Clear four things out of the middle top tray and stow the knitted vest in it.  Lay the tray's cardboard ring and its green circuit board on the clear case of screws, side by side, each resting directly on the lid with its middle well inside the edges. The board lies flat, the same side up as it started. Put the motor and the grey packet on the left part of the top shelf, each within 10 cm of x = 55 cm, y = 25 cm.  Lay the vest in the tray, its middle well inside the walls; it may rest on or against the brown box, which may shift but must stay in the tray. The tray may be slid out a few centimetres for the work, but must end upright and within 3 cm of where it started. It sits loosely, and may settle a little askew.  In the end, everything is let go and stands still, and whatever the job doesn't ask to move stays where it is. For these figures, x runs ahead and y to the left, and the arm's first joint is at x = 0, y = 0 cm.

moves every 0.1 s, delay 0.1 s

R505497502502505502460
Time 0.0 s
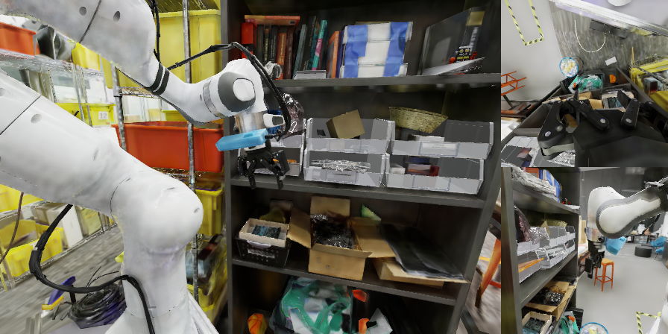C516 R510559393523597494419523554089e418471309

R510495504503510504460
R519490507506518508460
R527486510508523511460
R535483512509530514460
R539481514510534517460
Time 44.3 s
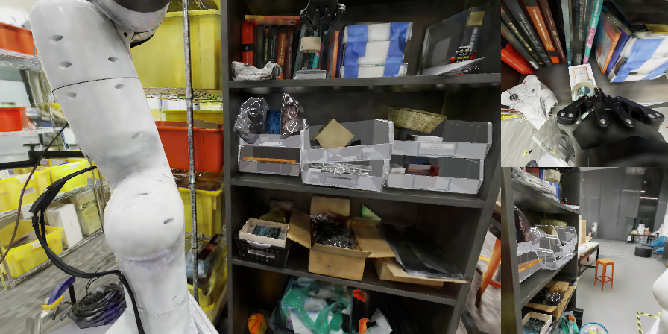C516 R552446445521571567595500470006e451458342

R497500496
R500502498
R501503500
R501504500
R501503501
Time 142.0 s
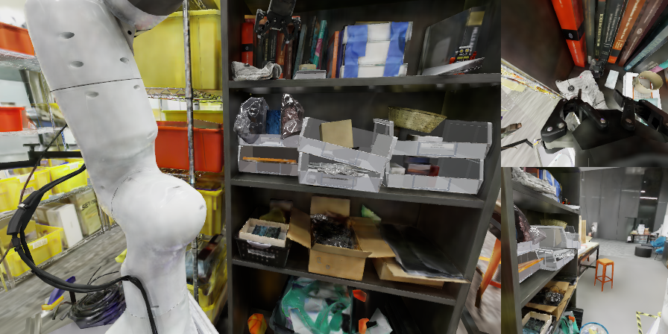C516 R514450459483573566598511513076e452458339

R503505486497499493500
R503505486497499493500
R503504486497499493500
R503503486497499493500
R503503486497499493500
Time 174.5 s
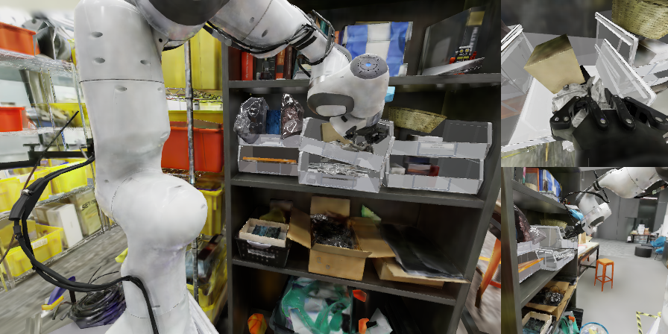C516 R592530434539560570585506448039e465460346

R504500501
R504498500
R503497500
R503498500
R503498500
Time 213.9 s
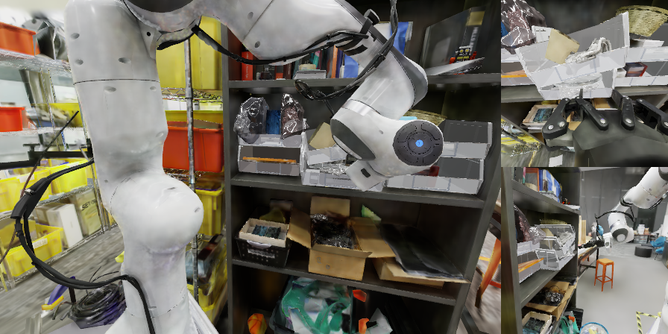C516 R584543408528533590595502470070e466459338

R476526502505500497500
R477529502504500497500
R479528502504500497500
R480527502504501498500
R483523501503501498500
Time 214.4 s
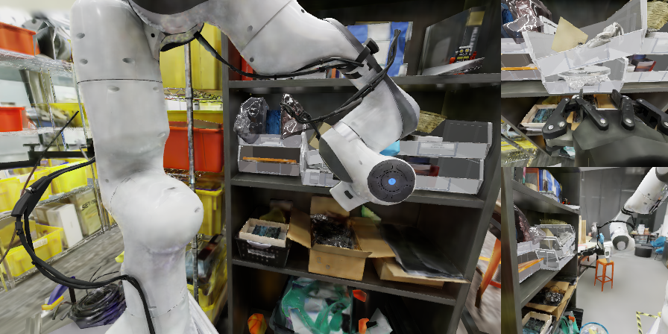C516 R577553410529526592595501470070e467460339

R485520501503501499500
R487516501
R488514500502500499500
R489512500
R489511500502500498500
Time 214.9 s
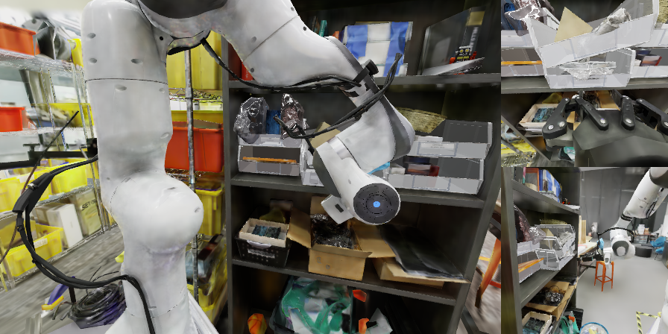C516 R574559410529524593595500470070e470460342

R489511500
R489512499
R490511499
R492508499
R493505499
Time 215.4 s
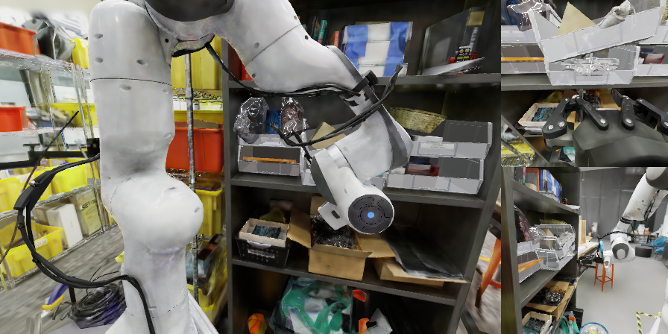C516 R573562411529522593596500470070e471461343

R493503499
R493502498
R493502498
R494501499
R495500499
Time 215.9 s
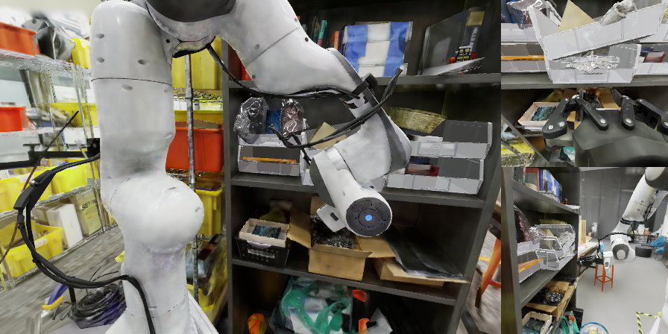C516 R572563411529522593595499470070e472461343

R497498500
R498496500
R499496500
R499496500
R499498499
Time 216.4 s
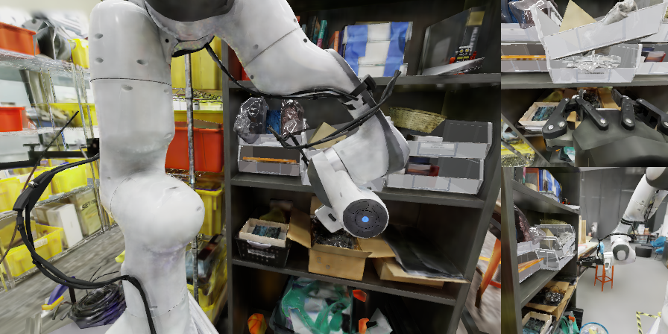C516 R571562411529522593595499470070e471461343

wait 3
R501502500
R501502500
R501502500
R501502500
R501502500
R501502500
R499504509500500500500
R497507517501500500500
R499508526
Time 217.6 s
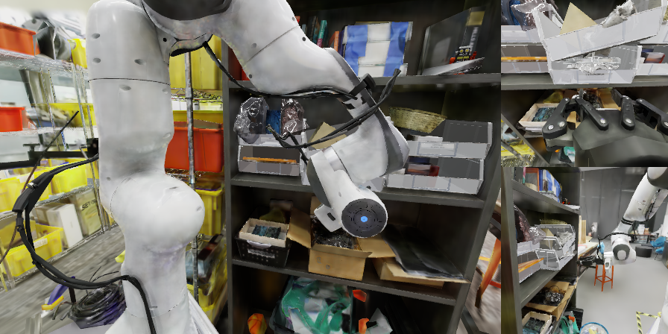C516 R571562412530521593595499470070e471461343

R500509531
R505509533
R510507534
R513506530
R514506527
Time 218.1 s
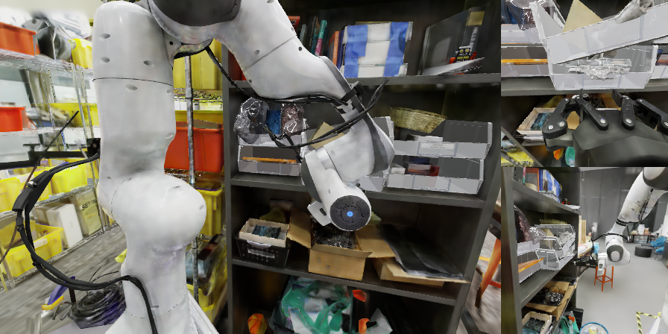C516 R570563422529519594595500470070e472462347

R514506523
R513506521
R513505520
R512505520
R512505520
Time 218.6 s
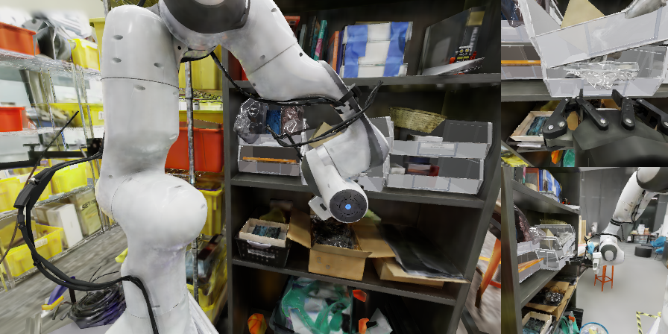C516 R572563429530519594595499470070e474463351

R512506520
R512506521
R512505524
R513505527
R513505528
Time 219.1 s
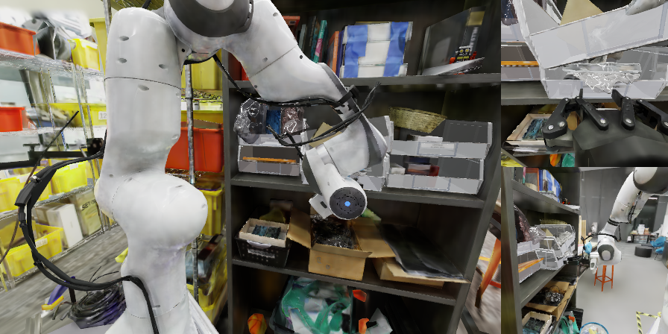C516 R574563432530519593595498470070e475463353

R512506524
R511507524
R510508523
R509508523
R509508524
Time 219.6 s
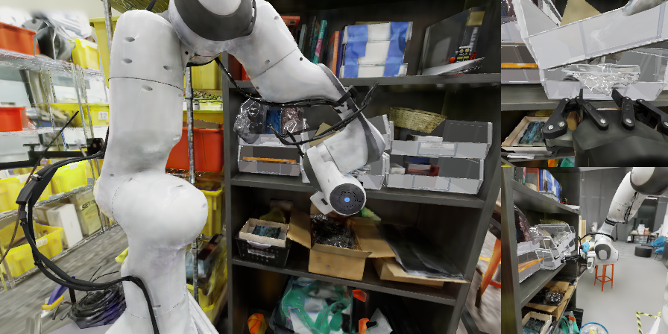C516 R575562436530519593595498469070e476464355

R509509525
R509509526
R508509524
R507509521
R505509518
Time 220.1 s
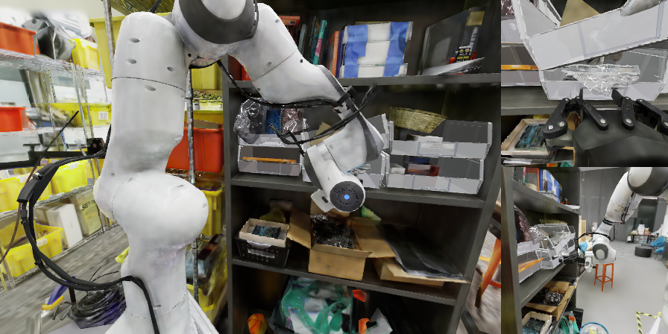C516 R577562439531519593595497469070e476465357

R505509516
R504509516
R504509514
R503508512
R502506510
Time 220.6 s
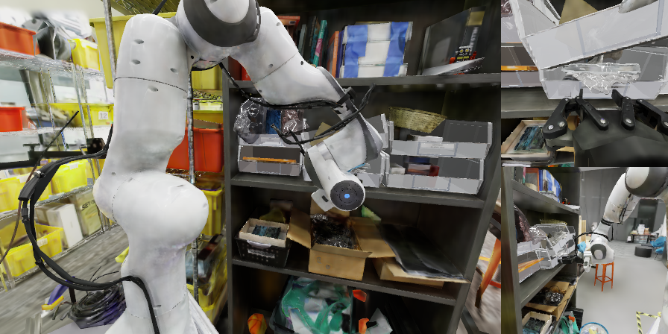C516 R578563441530520593595499469070e477466358

R501504507
R500502504
hold
hold
hold
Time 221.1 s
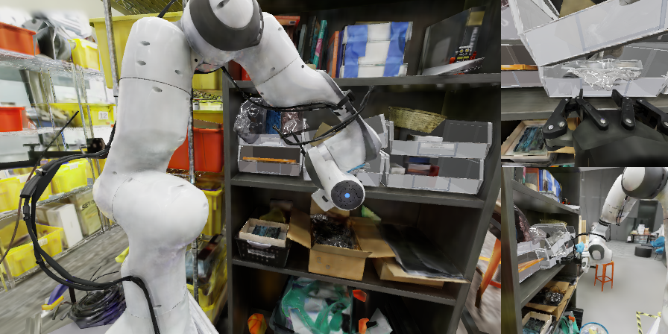C516 R578565443530521593595500470070e478466359

hold
R496499489
R492499478
R488498466
R484497454
R480491446
R476483443501500498500
R467471448500500496500
R460463452498499495500
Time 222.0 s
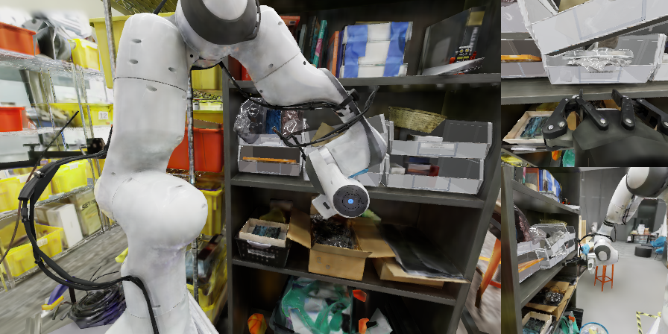C516 R575567430530525592595500469070e474464353

R454455466495500494460
R451449477493500493460
R448446489492500493460
R447446497491499494466
R448449500491499494475
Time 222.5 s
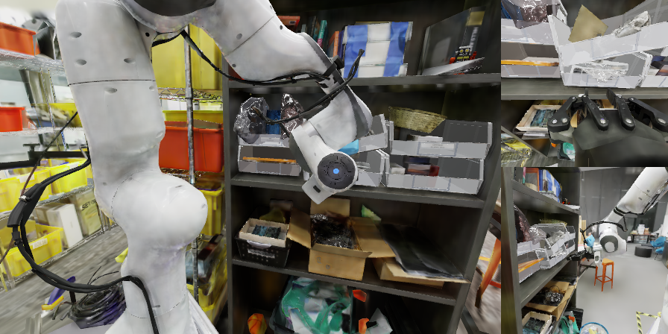C516 R564552427533534588594490468039e460459336

R451452501490499495485
R455456503490500494494
R459459506490500494500
R466464512492500493500
R473469517492500493500
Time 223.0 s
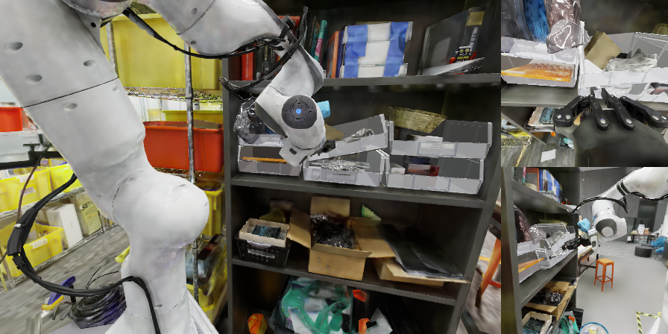C516 R550534434537543583593479470024e446459324

R481473520493500493500
R487476522493500493500
R494485513495500495500
R501495503497500497500
R506503495
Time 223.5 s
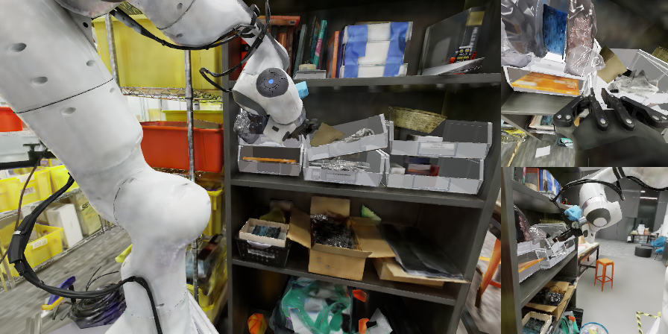C516 R543524444540545580591471471024e443459323

R507506491
R507505490
R507504490
R506503491
R503503493
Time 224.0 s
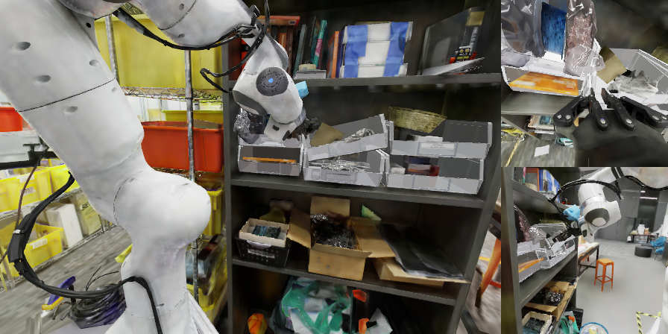C516 R545525443541546579591470471024e444459324

R499503496
R497503498
R496501499
R497500500
R497498500
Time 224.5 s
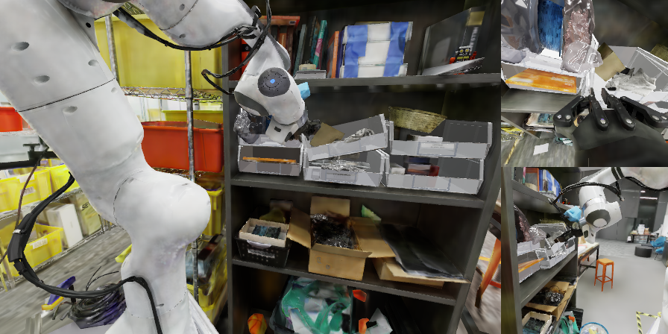C516 R545526442541547578591470471024e444459324

R497498500
R498497500
R498498499
R499498499
hold
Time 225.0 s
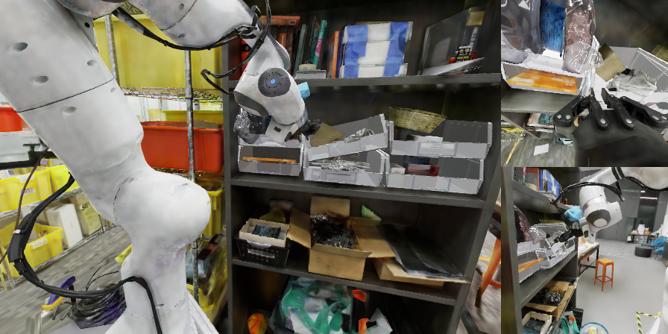C516 R545526442540546579591470471024e444459324

hold
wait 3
R503503507
R505506513
R508508519501500500500
R511510524
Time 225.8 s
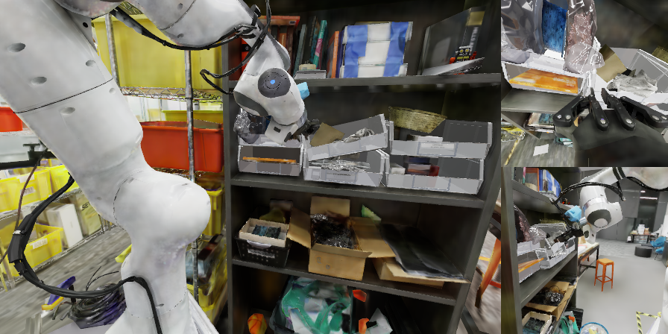C516 R544527443539545580591470473024e444459325

R514510526
R516511527
R516510527
R515510526
R513507521
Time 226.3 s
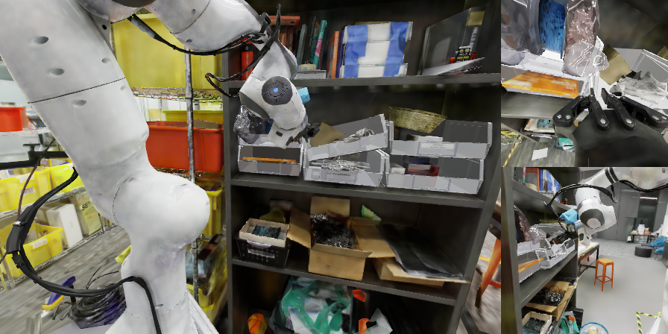C516 R546529449539545581591470473024e447458331

R512506519
R511506518
R510505517
R508505515
R508505515
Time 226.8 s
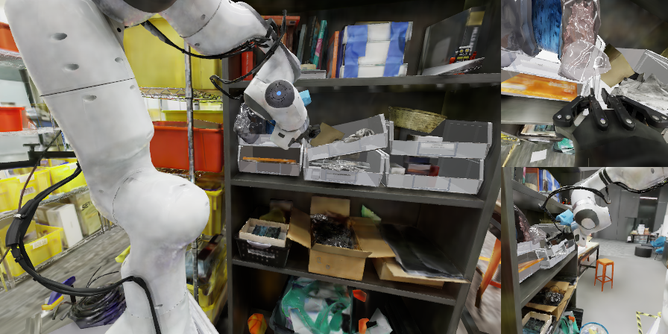C516 R548531453539545581591470473024e450458335

R508506515
R509506516
R508506515
R507506513500502500476
R506505511500502500476
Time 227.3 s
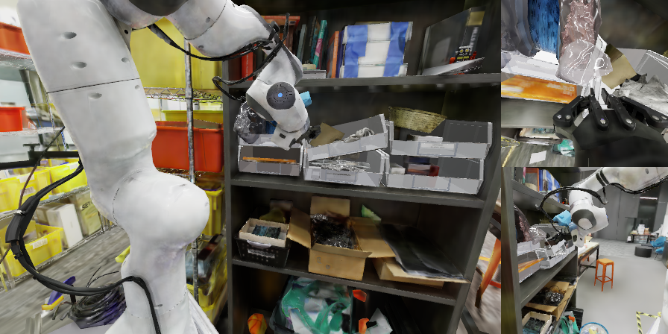C516 R550531455539545581591470473021e451458338

R506504510500501500478
R505503509500501501488
R502504509
R502504508
R502504507
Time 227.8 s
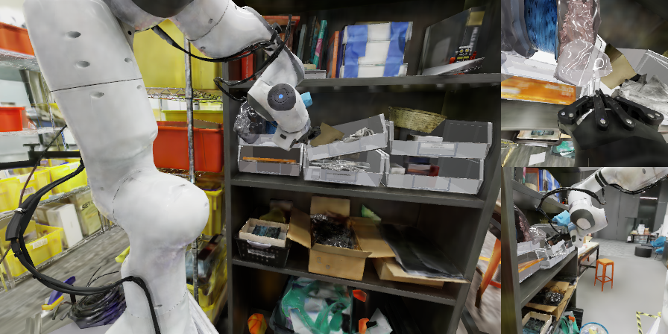C516 R551532456539544581591470472004e452458339

R502503505
R501503503
R500503501
R500503499
R500503499
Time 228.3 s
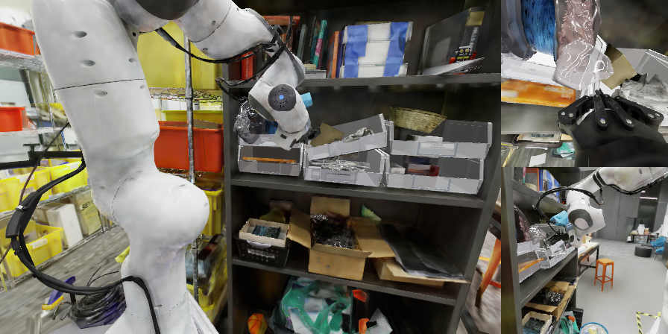C516 R551532457539544581591470472004e453458341

R500503499
R500503499
R500503499
R500503499
R500503499
R500503499
R500503499
R500503499
R500503499
R500503499
R500503499
R500503499
R500499499502500502496
R500496499504500504496
R500493499506500506496
R500490499508499508496
R500486498510498509496
R500483497511498510496
R501479495511498510496
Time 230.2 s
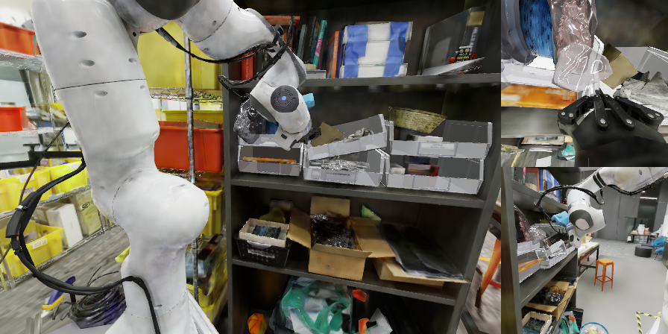C516 R551532458537543583593478470004e453458340

R501476493511498510496
R500471492511498511496
R499468492511498512496
R497471492509499509496
R495476492507499506496
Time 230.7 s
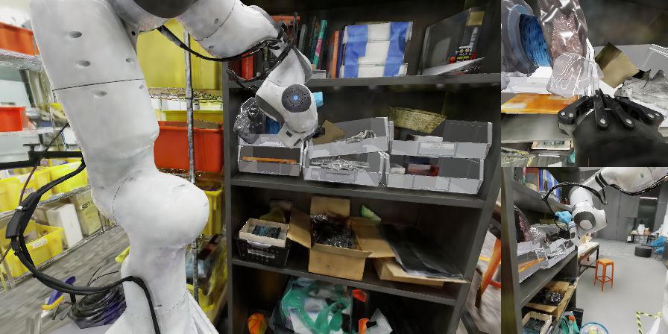C516 R553528458532540586595490470004e454458339

R495480492506499504496
R494481492505499504496
R494481492505499503496
R494481492505499503496
R495483493505499502496
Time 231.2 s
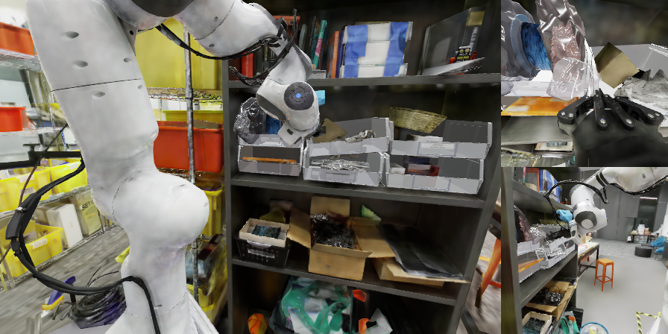C516 R553526458531539587595492470004e453458338

R495486494504499501496
R495490496
R495494498
R496497500
R498500501
